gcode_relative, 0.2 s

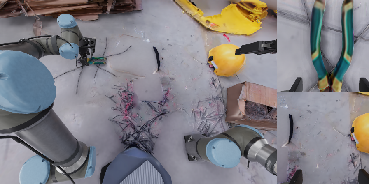R 371 -443 408, 44 -1 -90, -1 -100 0, 87. L 621 288 27, 0 0 -100, -100 2 0, 88. Camera 115 17 758, 32 -8 -94, -8 -100 6

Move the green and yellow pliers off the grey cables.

T2 G91 G1 X-0.6 Y0.1 Z-1.9
